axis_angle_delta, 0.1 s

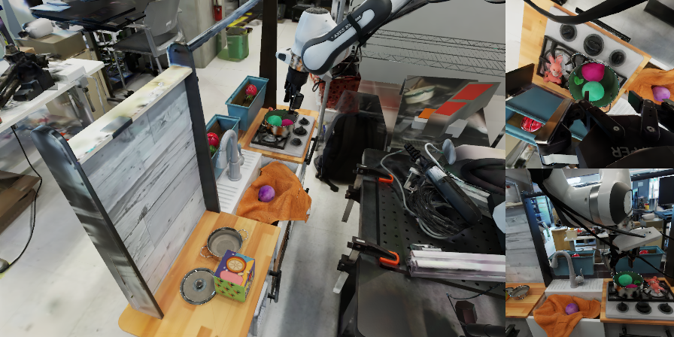R 639 -389 327, 16 -6 -98, -45 88 -13, 72. Camera 437 581 883, 25 -71 -66, -94 -34 1

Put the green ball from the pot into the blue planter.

position: 2.8 -1.1 -1.0; rotation: -0.13 -0.51 0.85 2.2; gripper: 7.2
